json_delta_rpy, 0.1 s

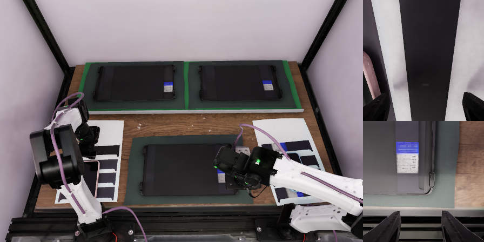R 132 -140 127, 25 -1 -97, 0 -100 1, 39. L 308 386 24, -1 -1 -100, 100 2 -1, 69. Camera -161 38 953, 54 0 -84, -2 -100 -1

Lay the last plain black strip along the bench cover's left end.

{"right": {"grip": 0.46}, "left": {"position": {"x": 0.0, "y": -0.1, "z": -2.3}}}
